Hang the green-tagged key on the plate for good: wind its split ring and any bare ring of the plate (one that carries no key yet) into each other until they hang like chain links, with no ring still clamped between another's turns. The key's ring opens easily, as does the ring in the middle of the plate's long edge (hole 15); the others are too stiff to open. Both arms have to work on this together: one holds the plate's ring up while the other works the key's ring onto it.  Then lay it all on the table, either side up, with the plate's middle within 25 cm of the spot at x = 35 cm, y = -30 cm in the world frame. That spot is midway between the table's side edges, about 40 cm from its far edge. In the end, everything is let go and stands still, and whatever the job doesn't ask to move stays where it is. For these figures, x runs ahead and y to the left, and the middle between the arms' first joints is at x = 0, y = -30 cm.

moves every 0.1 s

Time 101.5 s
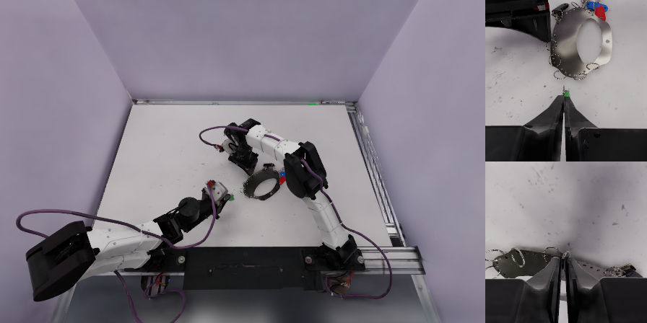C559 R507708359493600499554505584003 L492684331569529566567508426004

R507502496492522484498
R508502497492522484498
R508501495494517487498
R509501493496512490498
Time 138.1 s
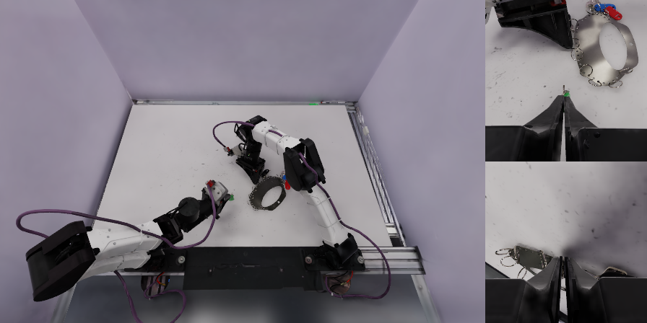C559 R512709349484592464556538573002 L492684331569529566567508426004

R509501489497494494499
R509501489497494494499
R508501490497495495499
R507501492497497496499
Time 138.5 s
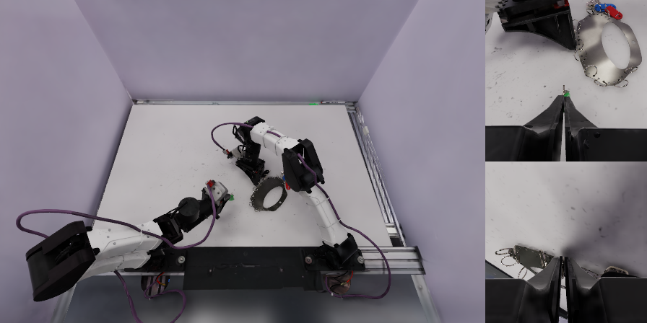C559 R513709347488592462555538575002 L492684331569529566567508426004

R505501496498498498499
R504500498
R503500499
R502500500
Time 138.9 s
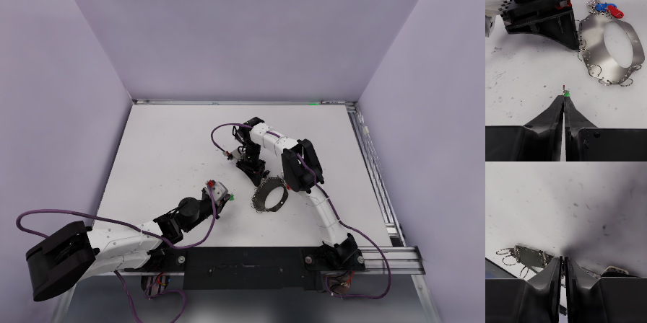C559 R514709346490592461554538575002 L492684331569529566567508426004

hold
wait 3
R501500499499501499514
R501500499499501499509
R500500499499501500507
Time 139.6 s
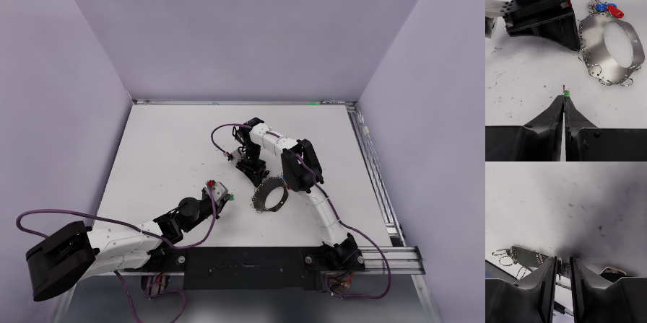C559 R515710346491592461554537576012 L492684331569529566567508426004

R499498499
R498498499
R498498499
R498498498
R498498499
R498498498
R498498499
R498499500
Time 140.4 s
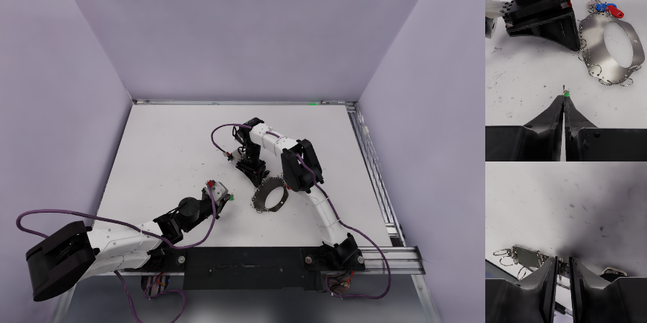C559 R514710346491592461554537575011 L492684331569529566567508426004

R498499501501501502500
R497499503503501503500
R496499504505502505500
R495499506508503508500
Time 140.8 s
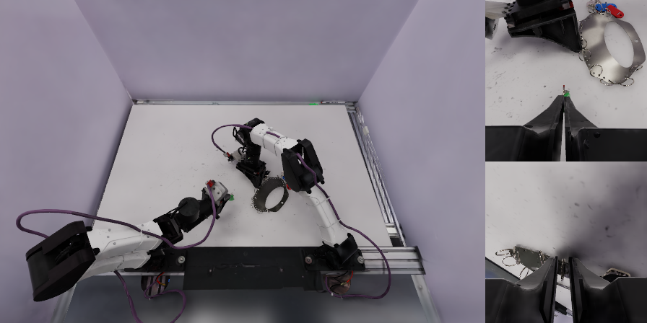C559 R514710345490591460554539575011 L492684331569529566567508426004

R494498508510504510500
R493497512512506512500
R492496514513506513500
R492495515513507514500
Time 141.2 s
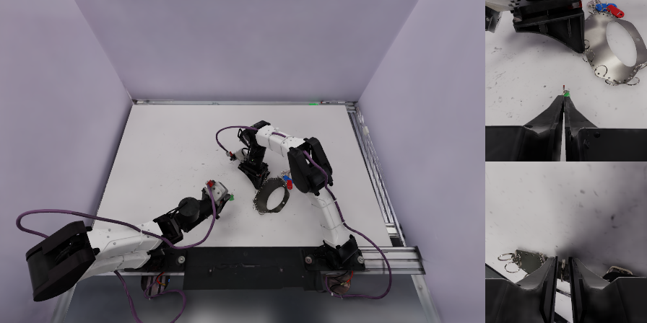C559 R515710344481592466553539575010 L492684331569529566567508426004

R492494515514507514500
R492493515514507514500
R492493515514507514500
R492492516514507513500
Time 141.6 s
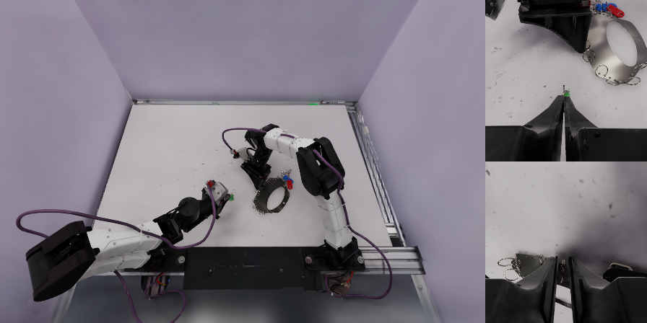C559 R515709344470592474553539575010 L492684331569529566567508426004

R492491516514508514500
R492491516514508514500
R492490516514508514500
R492489516514507514500
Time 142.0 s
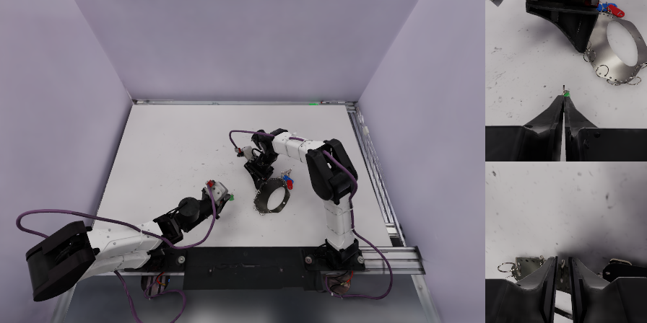C559 R515709344460590483554539575010 L492684331569529566567508426004

R492489516514507514500
R492488516514507514500
R492488517514508514500
R492487517514508514500
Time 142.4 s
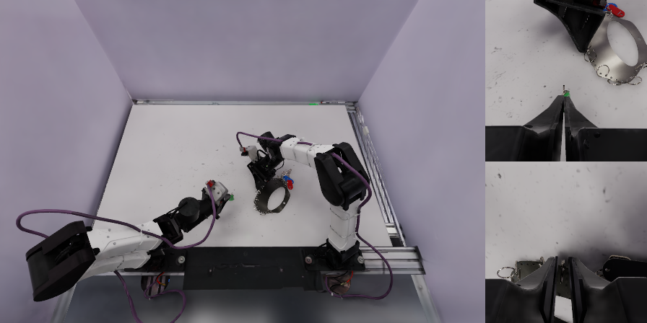C559 R515709345450586492554538575010 L492684331569529566567508426004

R492487517515508515500
R493486516515508515500
R493486516514507515500
R493485517514507515500
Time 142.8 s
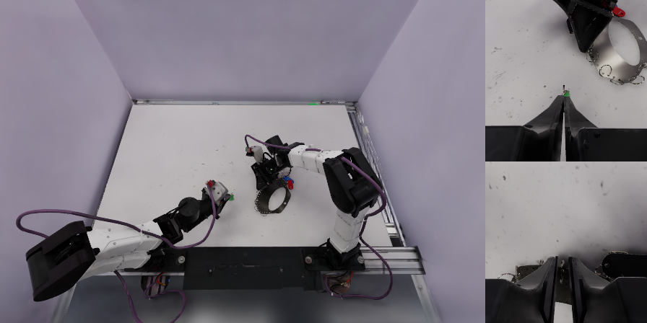C559 R515709344442581501555538575010 L492684331569529566567508426004

R492485517514507515500
R493484518515508515500
R493484518516508515500
R493483518516508515500
